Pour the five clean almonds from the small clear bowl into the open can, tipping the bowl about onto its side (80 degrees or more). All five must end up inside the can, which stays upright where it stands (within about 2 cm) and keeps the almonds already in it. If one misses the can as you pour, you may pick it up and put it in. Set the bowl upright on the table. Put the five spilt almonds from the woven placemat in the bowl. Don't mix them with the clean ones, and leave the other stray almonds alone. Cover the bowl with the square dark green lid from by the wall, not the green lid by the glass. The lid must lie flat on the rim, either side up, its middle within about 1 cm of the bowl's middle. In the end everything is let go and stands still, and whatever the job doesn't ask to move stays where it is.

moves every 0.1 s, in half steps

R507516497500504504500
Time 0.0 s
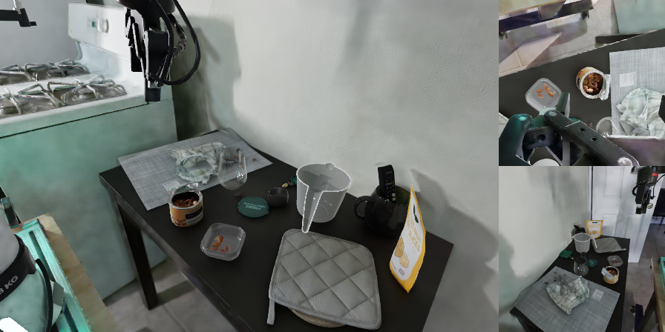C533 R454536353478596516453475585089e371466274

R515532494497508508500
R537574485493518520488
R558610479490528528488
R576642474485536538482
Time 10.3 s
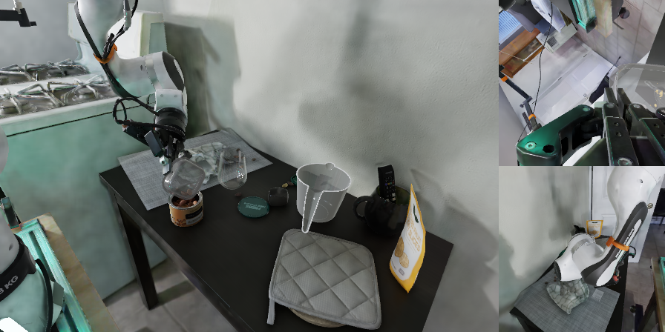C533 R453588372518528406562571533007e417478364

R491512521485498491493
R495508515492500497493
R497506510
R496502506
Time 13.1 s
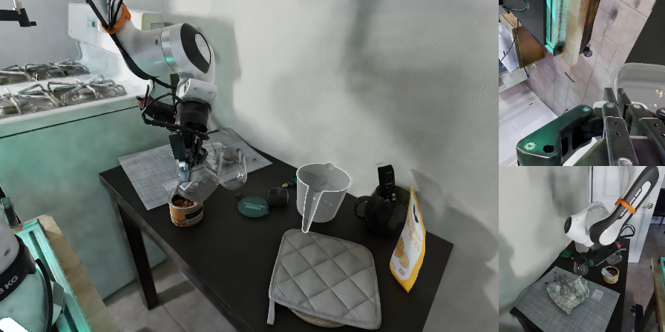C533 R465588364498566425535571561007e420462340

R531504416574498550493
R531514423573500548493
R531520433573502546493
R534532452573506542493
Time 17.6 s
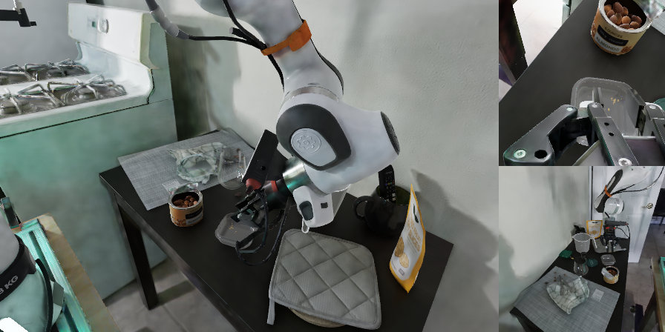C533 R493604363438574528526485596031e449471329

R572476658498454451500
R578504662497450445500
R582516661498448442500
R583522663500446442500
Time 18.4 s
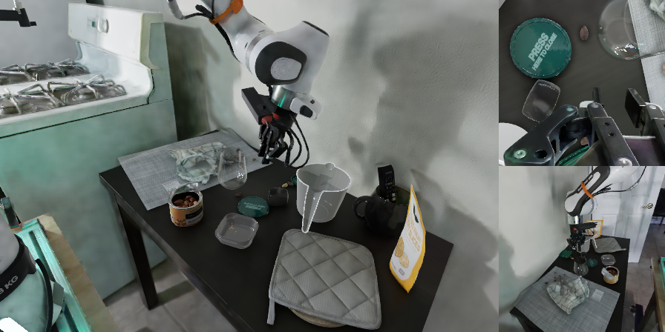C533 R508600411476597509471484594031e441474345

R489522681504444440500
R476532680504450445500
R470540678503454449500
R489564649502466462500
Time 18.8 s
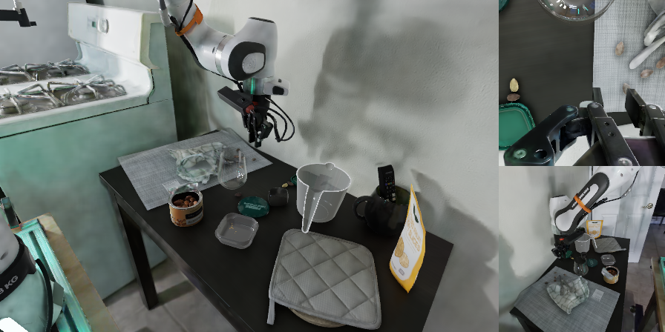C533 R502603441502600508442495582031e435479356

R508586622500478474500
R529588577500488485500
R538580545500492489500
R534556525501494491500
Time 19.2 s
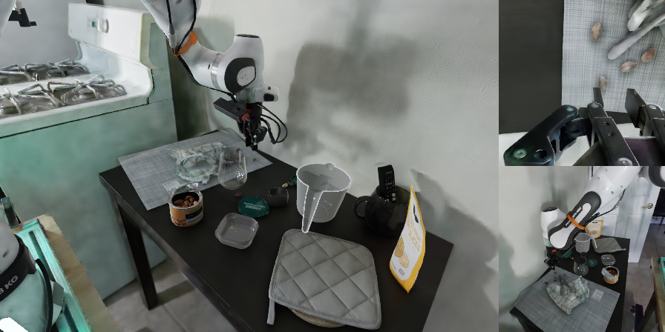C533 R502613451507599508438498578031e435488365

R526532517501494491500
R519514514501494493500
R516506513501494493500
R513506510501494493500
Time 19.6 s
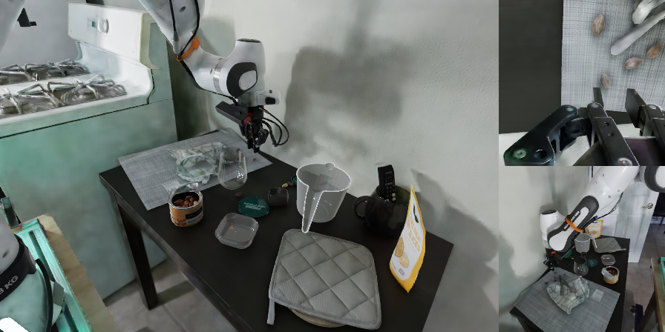C533 R503615452508599508438499578031e436490366

R512508508501494493500
R509510505500496496500
R506510504
R503506503
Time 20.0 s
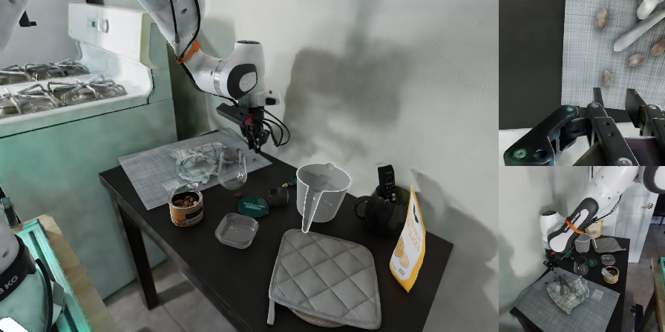C533 R504616453510599508437500577031e436491367

R503502503
hold
hold
hold
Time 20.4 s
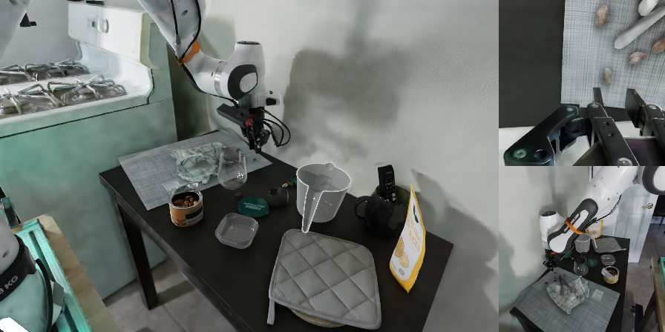C533 R505616453510599509436500577031e436492367

hold
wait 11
R496512495503492497500
R493524494505484496500
R491542493505484496500
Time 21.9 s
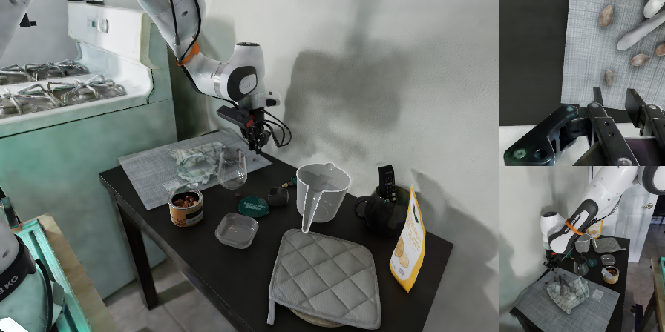C533 R505618453511599509433501574031e436492367

R489556494505488496500
R490552497506492498500
R494544500506496498500
R497526503
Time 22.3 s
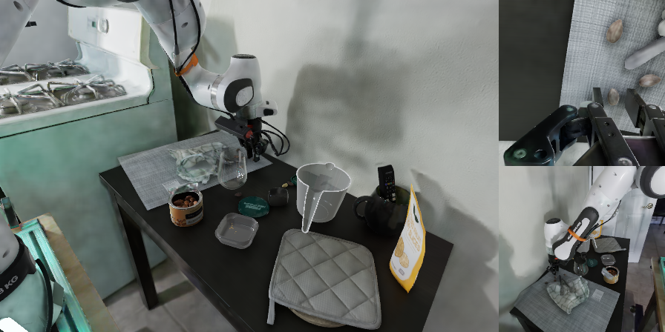C533 R503625451512599510430502571031e436494368

R500512504
R500504506
R500502506
R500502506
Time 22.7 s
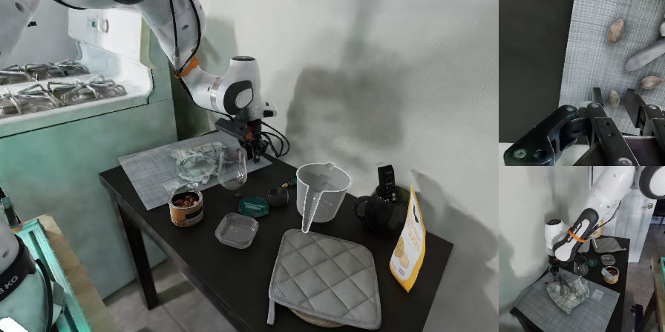C533 R503625452513599511430501571031e437494369

R500502504
hold
hold
R499502498500500500470
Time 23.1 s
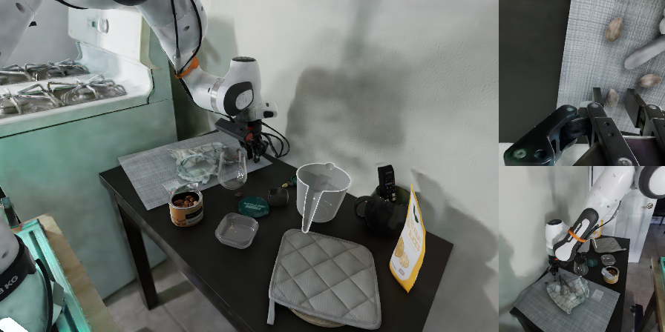C533 R504626452512598512430500571028e438495368

R499502498500500500470
R497502499498500501474
R495502498498500501485
R495502498498500501489
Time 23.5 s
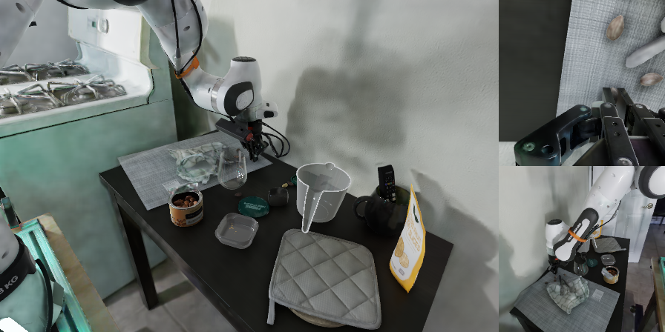C533 R504626452513598513430500571011e438494368

R495502498498500501489
R495502498498500501489
R495502498
R495502498
R497502497
R497502497
R497502497
R497502497
R497502497
R497502497
R497502497
R497502497
R497502497
R497502497
R497482497
R497464497
R501416480
R507368465
R522352416498500501490
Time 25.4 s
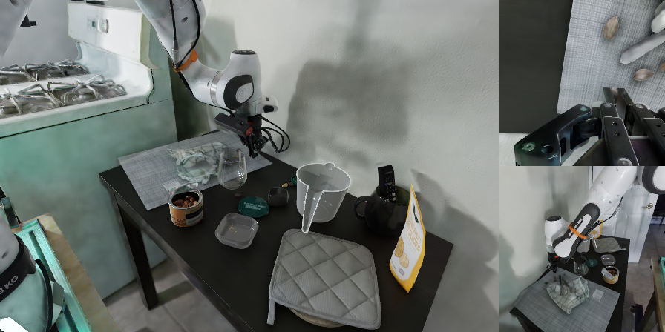C533 R503619451512599512430500571011e437490365

R529354370497500503490
R533394325494498507490
R532432302494496507490
R514460294493496509490
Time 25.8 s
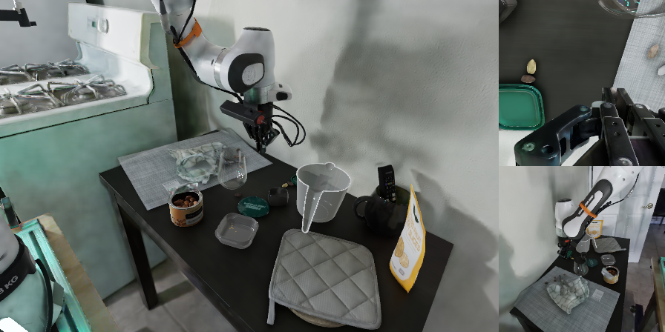C533 R509606429509599508429501571011e435476353

R498474296495496509490
R473474304495496509490
R457472313496494506490
R442470319498494505490
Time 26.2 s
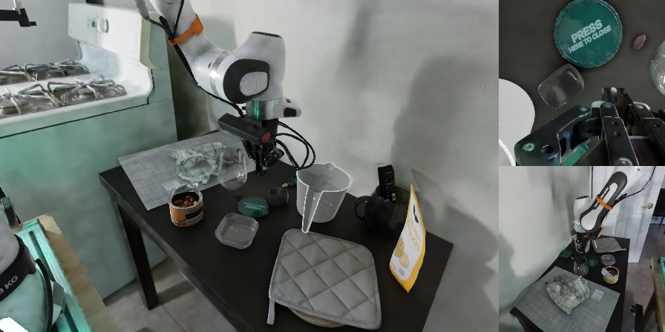C533 R506607399502600501428501570011e434468341

R433472324499494503490
R434496330
R437520338504496499490
R454554376
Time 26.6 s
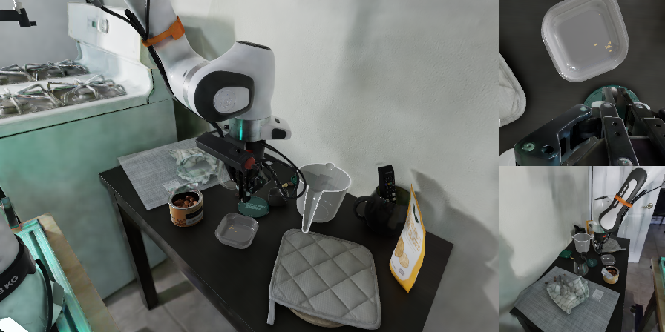C533 R494610374497600498427500568011e430461331

R474578414505498496490
R496570458506500493490
R513558490506500493490
R525534507506502493490
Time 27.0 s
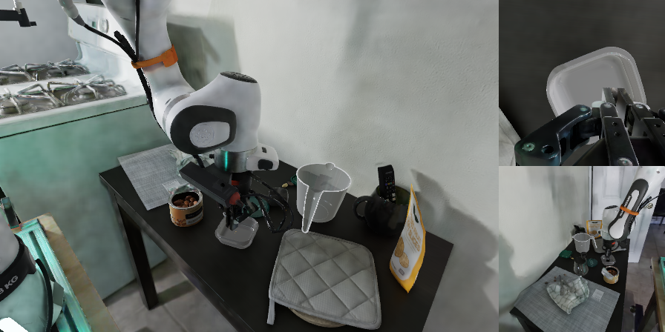C533 R488621364497600497426500567011e432463332

R531514513506502493490
R536500514508502493490
R538492515508502493490
R538490513508502493514
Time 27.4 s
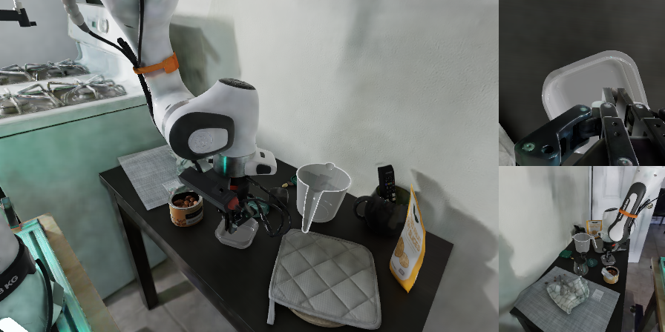C533 R488623364497600497426500567011e434464333

R536490514508502493508
R530492510507502495508
R520496507
R510500503
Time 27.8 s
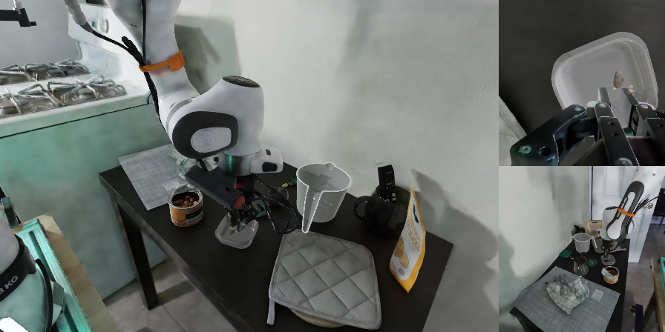C533 R492622365500600500427500568019e434464333

R503502501
R498504501
hold
hold
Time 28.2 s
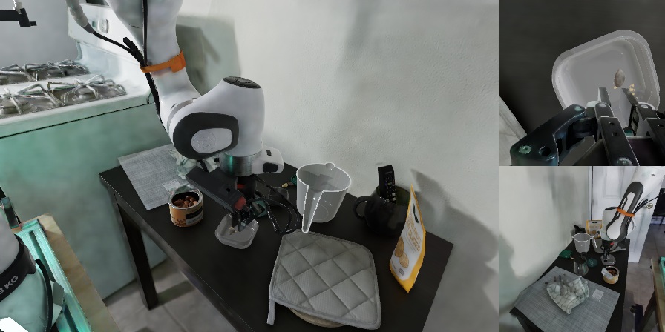C533 R492622366500600500427500568019e435464333

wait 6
R500478500
R500458500
R509416522
R517378543
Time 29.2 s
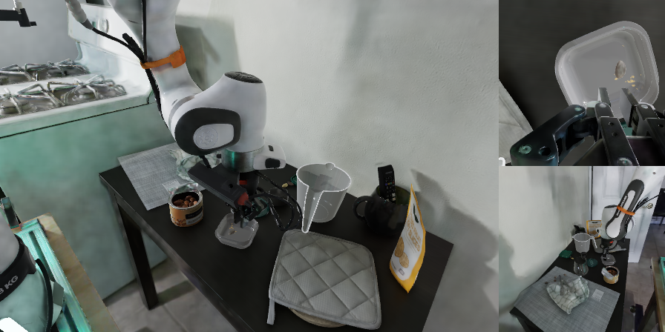C533 R495618368501600501426500567019e433463332

R535376587500500500500
R549392622501500497500
R561432646500502496513
R567468656500502496513
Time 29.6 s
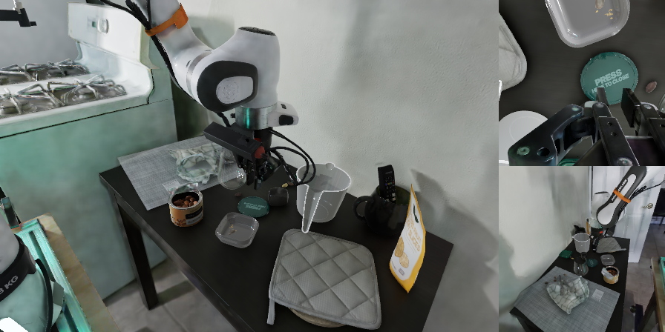C533 R503602386504600506425498566028e429461331

R563496667499502496509
R557514673499502496500
R535522682499502498500
R514522690501502497500
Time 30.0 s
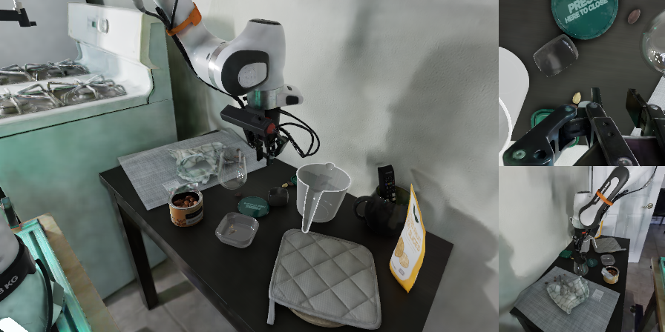C533 R510601412507599510424499565032e433468342

R486518689501502497500
R465512687500502496500
R445510680500502496500
R432510674500502494500
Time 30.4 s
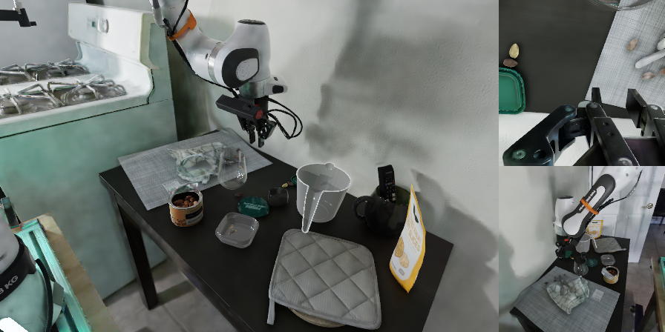C533 R503602441509598515423497564032e434476354

R429518667500502494500
R428528663499502492500
R445554630497504493500
R459578603493504494500
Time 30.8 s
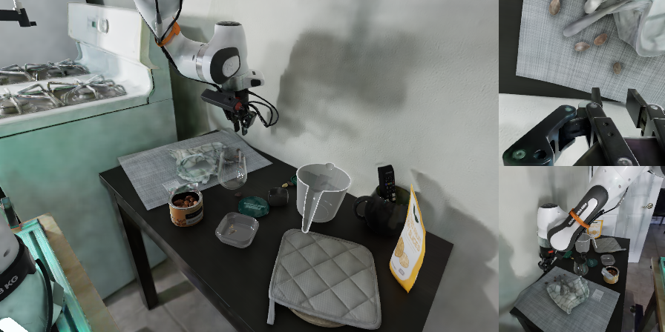C533 R490605465511598519423496563032e431484364

R487582559491504495500
R506574530491504495500
R517546510493504494500
R517522504496504495500
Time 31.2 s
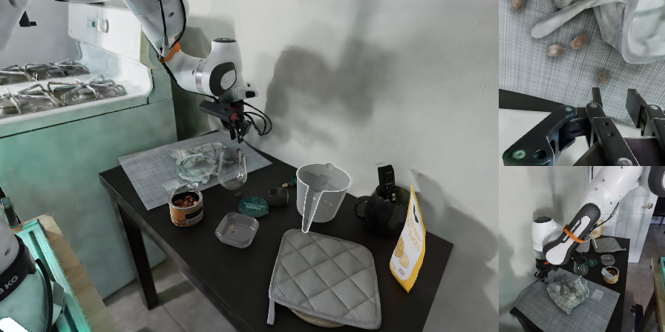C533 R488616470511598517423497563032e431493370

R516504502496504495500
R513496499498504494500
R510498498496504495500
R507500497496504495500
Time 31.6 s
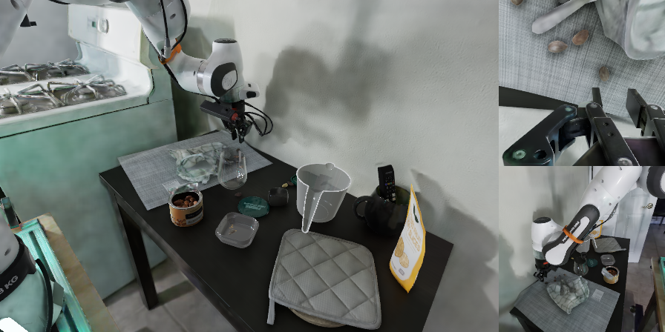C533 R489616471512598517423498564032e431493371

R507500495496504495500
R505502496
R503502497
hold
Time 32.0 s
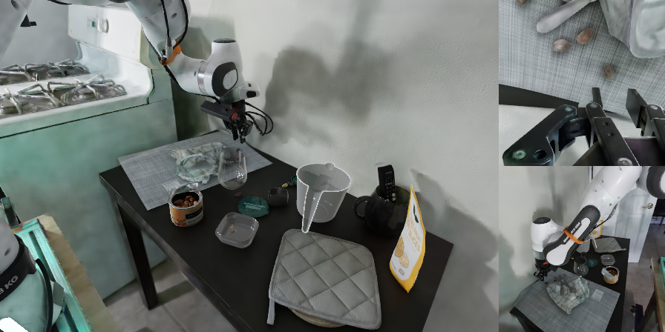C533 R490616470514598516424500565032e431494371

hold
R496500500
R496500500
hold
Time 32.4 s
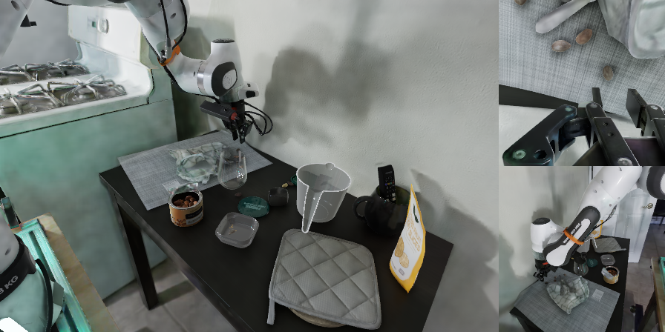C533 R490616470514598516424500565032e431494371

hold
hold
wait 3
R499510496499512503500
R496518495498522505500
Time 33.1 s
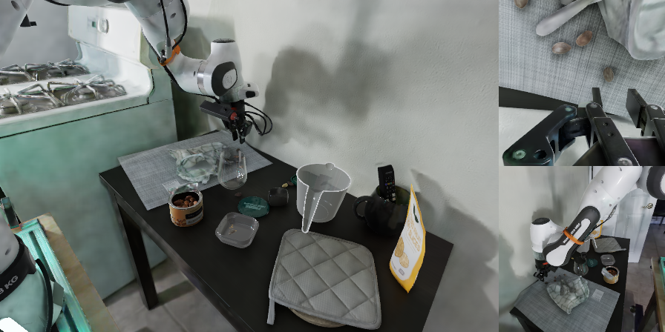C533 R490616470514598515426500567032e431494371

R495538493496528506500
R491554495498530505500
R493556499499522503500
R494550502501514502500
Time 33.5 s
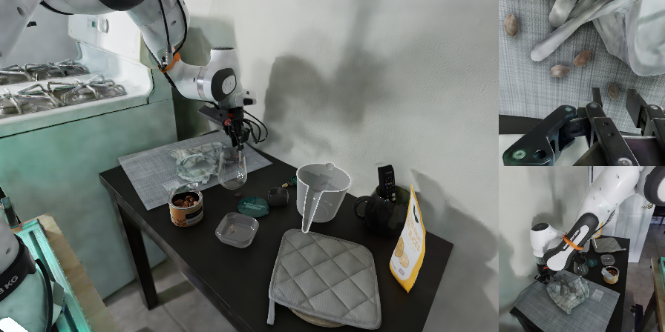C533 R489623468514599510434502575032e430497373

R498530505503506501500
R499514509
R502502510
R499504509
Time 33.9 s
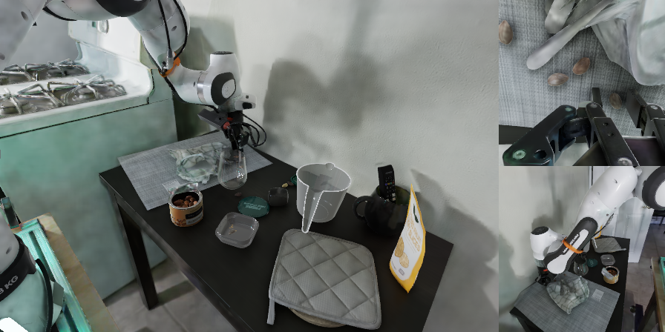C533 R489625467514599509435502576032e430499375

R499502509
R499502509
R499502507
R500502506
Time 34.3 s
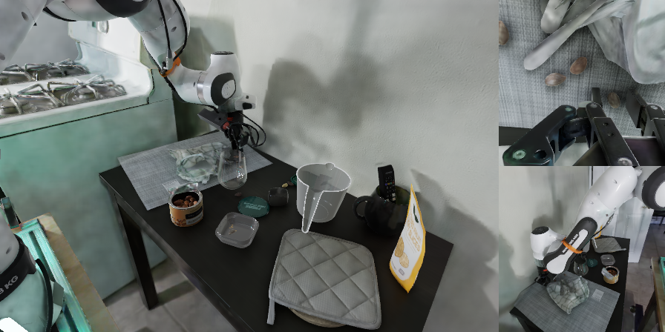C533 R489625468513599510436501577032e430499375

R500502504503500501468
R501502502500498500468
R500502500500498500472
R501504497500498500483
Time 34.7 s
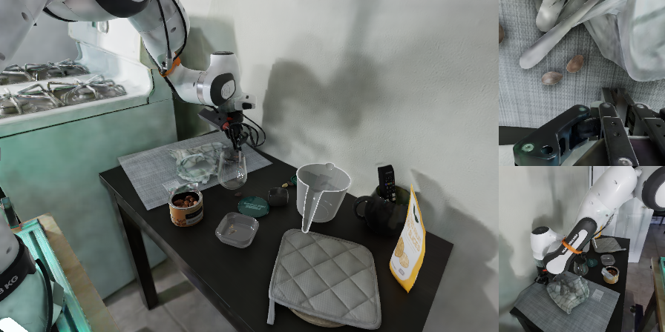C533 R489625469514598511437500577013e430500375

R501504497500498500488
R501504497500498500488
R501504497498498501488
R500504496
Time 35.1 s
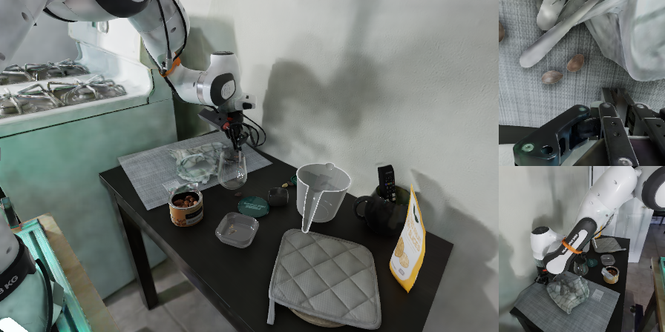C533 R489625469514598511436500577013e430500375

R500504496
R500504496
R500504496
R500504496
R500504496
R500504496
R500504496
R500504496
R500502496
R500504496
R500504496
R499486496
R498468494
R498424475
R497380456
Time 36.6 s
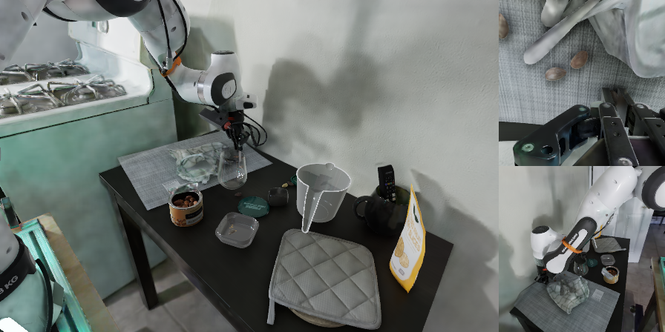C533 R490624469514598511436500577013e430498374

R512360413497498503490
R522356373496496506490
R541386339493492509490
R554416319493490509490
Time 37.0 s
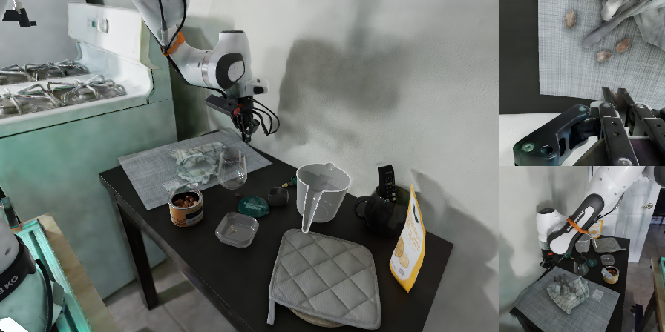C533 R497610458514598511435501576013e430487366

R559446315492490512490
R554464319494488511490
R536470322494488511490
R518472325496486510490
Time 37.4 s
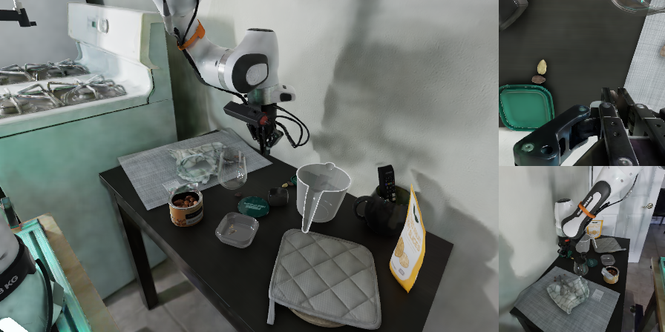C533 R513607428510599505431503572013e436477354

R492468324496486510490
R472466324497486510490
R445464326499486509490
R428464326499486509490
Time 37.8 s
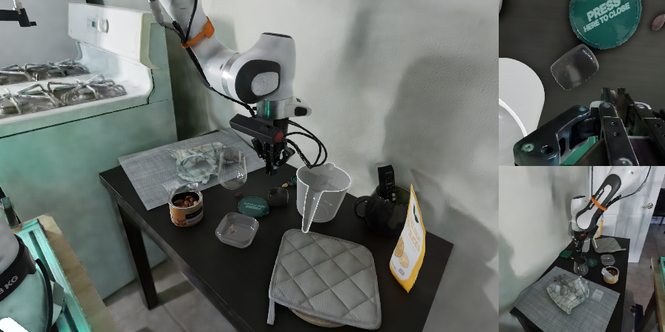C533 R513607401504600501426502568013e437470343

R412470329500486506490
R405476329501488504490
R406500335501488502490
R409522343500488500490
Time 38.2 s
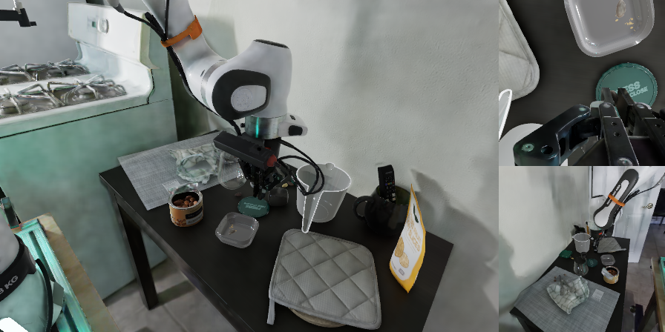C533 R503609376499600499423500564013e433463333

R427550383502490499490
R446570420503492497490
R467562461503496497490
R481550490
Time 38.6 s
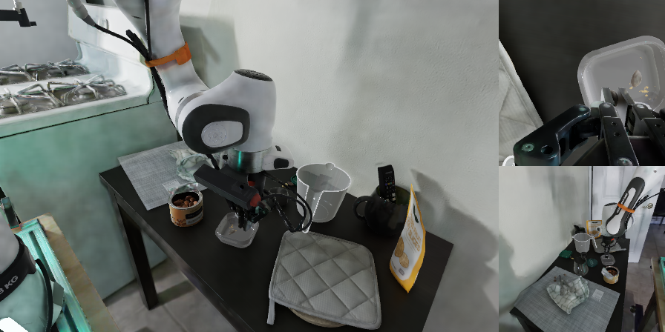C533 R496618362498600498422500562013e434463331

R492528507
R497508514505498496490
R502494514505498496490
R503488514505498496490
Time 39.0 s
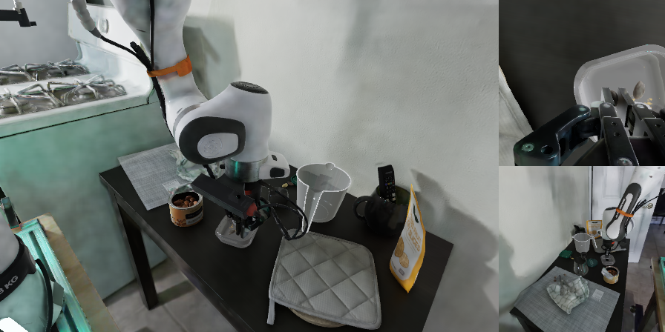C533 R495624361499600498421500562013e437465333

R503486512506498498514
R503486512506498498508
R502486510504498499508
R500486506
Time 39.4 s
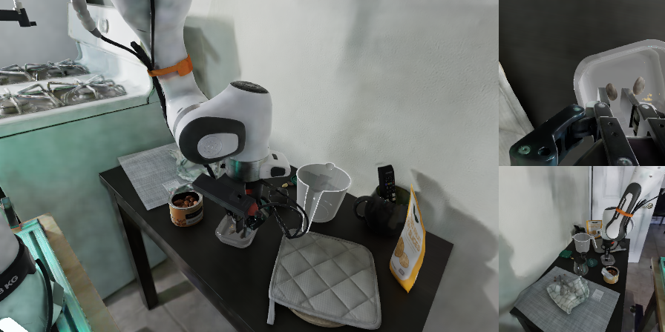C533 R496623362499600499421500561020e437465333

R498488505
R496490501
R495494498
R494498496
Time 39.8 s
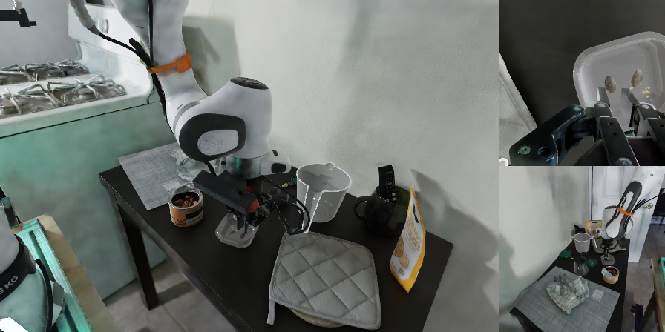C533 R496622363500600500421500561020e436465332

R493500494
R493502494
R494500496
R497500499
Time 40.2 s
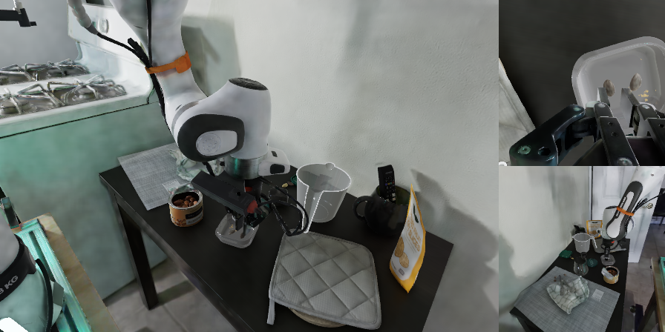C533 R495622363500600500421500561020e436464332

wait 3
R500480500
R500462500
R506418521
R515382542
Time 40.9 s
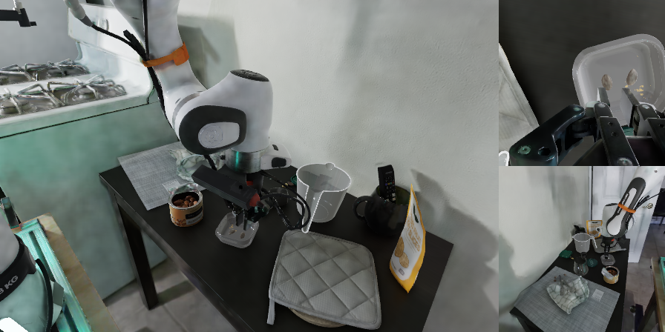C533 R496617364499600500420499559020e433462329

R528376590499500498500
R540386631499496498500
R550416661499494498514
R556446676497492499514
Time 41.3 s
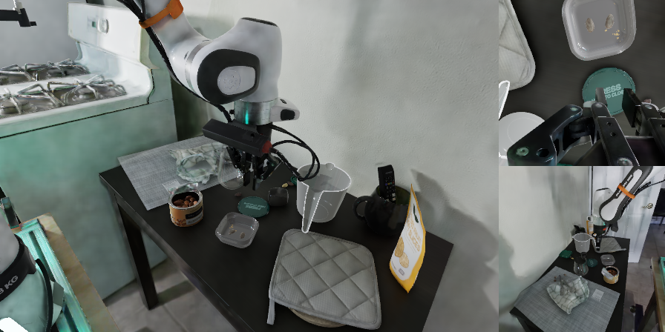C533 R500600378500600502417499557025e426458325

R555470685496490500510
R555486691494490502500
R538494696494490502500
R522496700494490502500
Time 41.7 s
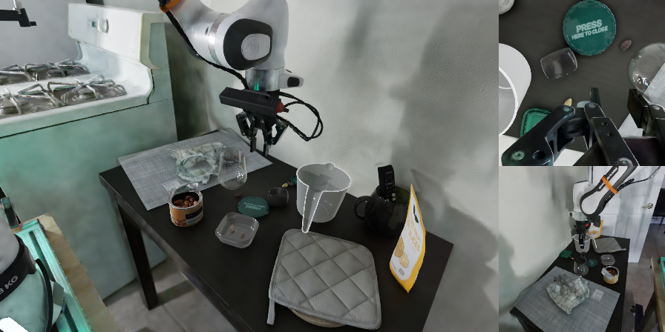C533 R505590406500600502413499549035e430463335

R481508693494490500500
R447518685494490500500
R435572655494492500500
R439622626494496500500
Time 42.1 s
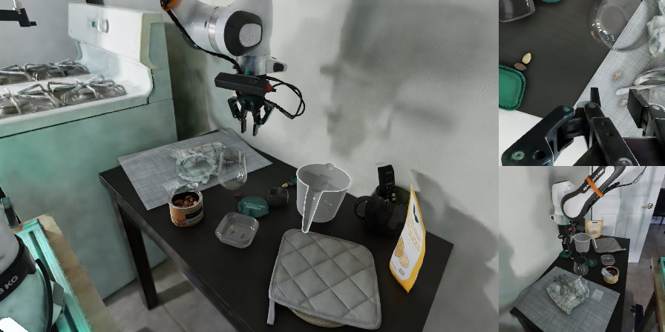C533 R496590431499600502409498542035e432469346

R461658585
R485672560
R505646543
R512614534500504496500
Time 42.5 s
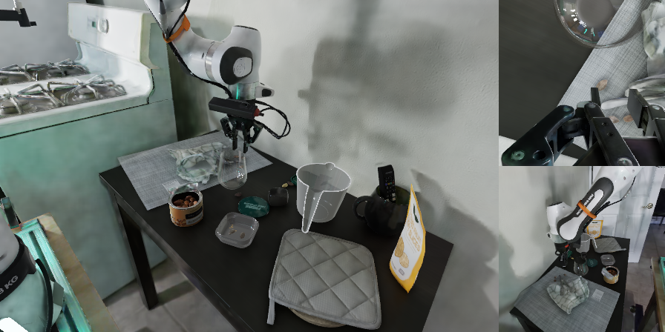C533 R491610437497600499409498541035e435478356

R512570530502504495500
R509540529502504495500
R508524525502504495500
R507520523502504495500
